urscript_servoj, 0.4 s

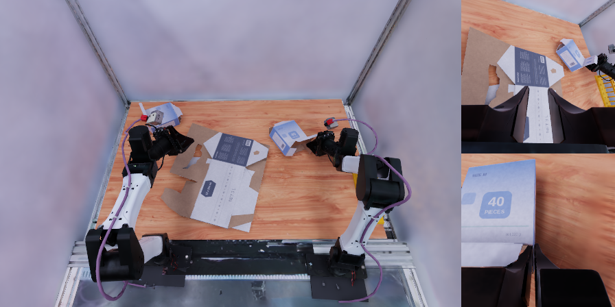R joints -6 114 57 28 -37 -3, 489 -260 45, 75 52 -40, 46 -85 -24, 2. L joints 6 67 46 1 34 -25, 362 237 223, 83 -47 -29, -24 -78 57, 29. Camera -146 34 953, 53 5 -85, 6 -100 -2
servoj([-0.1129, 1.9948, 1.0001, 0.4959, -0.6518, -0.0534]) # right
rq_move(248) # right
servoj([0.1062, 1.1721, 0.7996, 0.0209, 0.5858, -0.4348]) # left
rq_move(171) # left

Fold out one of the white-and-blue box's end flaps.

servoj([-0.1249, 1.8601, 0.9590, 0.4940, -0.8727, -0.1533]) # right
rq_move(255) # right
servoj([0.0458, 1.2733, 0.7545, 0.1869, 0.7426, -0.5744]) # left
rq_move(186) # left
